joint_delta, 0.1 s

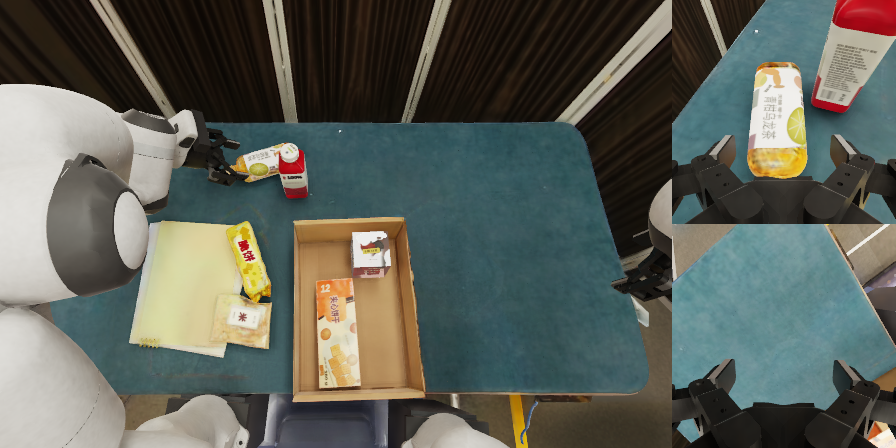R joints -28 -28 -3 -144 -2 116 46, 333 -459 323, 0 0 -100, -85 53 0, 85. L joints 1 30 12 -118 -73 128 90, 604 258 84, 28 -65 -71, -92 -40 1, 85. Camera 154 -7 870, 36 2 -93, 7 -100 1

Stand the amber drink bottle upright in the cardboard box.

R500500500500500500500501 L504558482533465512531500
